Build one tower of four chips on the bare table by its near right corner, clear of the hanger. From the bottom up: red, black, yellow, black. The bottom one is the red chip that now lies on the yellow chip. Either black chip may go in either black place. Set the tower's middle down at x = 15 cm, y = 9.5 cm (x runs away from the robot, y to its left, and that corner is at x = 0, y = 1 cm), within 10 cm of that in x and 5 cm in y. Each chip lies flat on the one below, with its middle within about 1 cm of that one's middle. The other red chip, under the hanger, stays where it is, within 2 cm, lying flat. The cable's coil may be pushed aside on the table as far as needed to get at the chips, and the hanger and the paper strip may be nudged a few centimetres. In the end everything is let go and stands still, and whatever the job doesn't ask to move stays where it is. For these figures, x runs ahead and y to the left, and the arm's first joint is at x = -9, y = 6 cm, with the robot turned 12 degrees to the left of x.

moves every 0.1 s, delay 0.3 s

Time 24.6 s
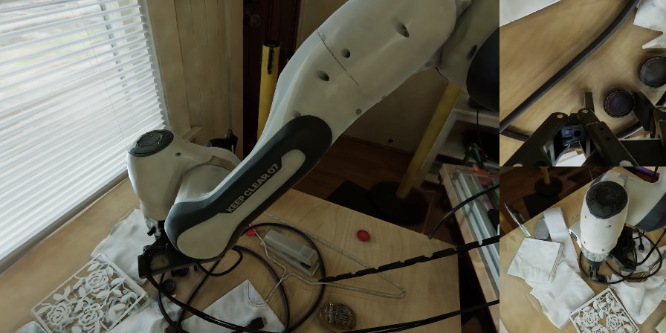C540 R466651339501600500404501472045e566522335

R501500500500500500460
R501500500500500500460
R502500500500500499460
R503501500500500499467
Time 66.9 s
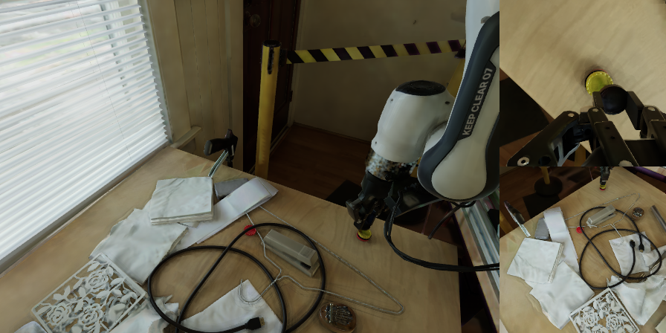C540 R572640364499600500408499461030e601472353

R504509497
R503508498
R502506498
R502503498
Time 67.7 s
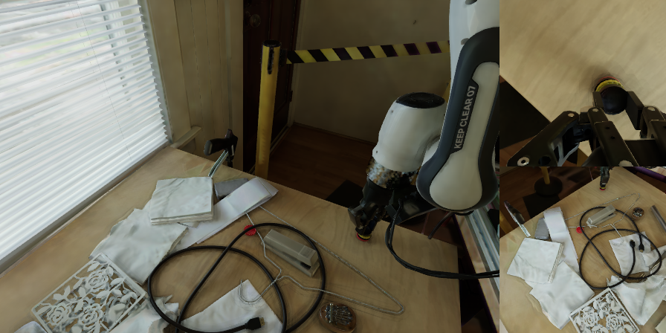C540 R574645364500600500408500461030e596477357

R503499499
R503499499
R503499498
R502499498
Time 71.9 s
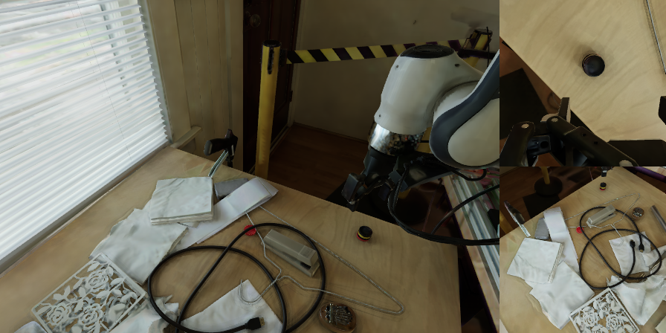C540 R570626366500600500408500460088e618462345

hold
hold
hold
hold
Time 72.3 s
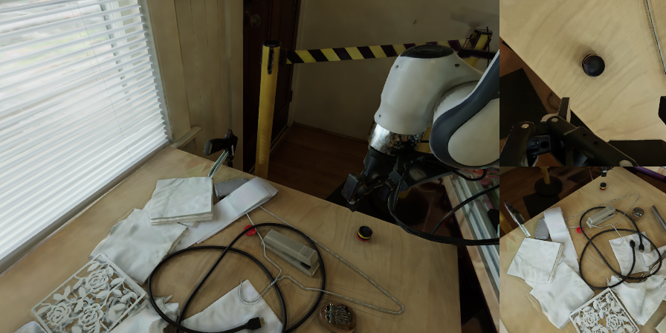C540 R570626366500600500408500460088e618462345

done
